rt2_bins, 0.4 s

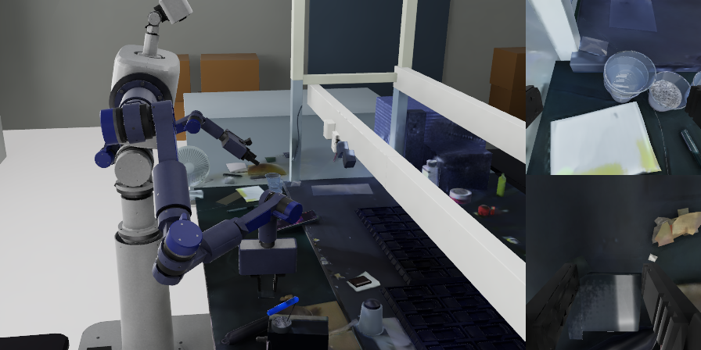R 317 -383 36, 2 20 -98, 100 -8 1, 34. L 378 424 130, 78 -1 -62, 0 -100 2, 82. Camera 122 -1766 869, 12 93 -34, 99 -13 0

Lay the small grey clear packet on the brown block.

0 204 129 132 126 103 92 170 128 128 128 128 128 128 3
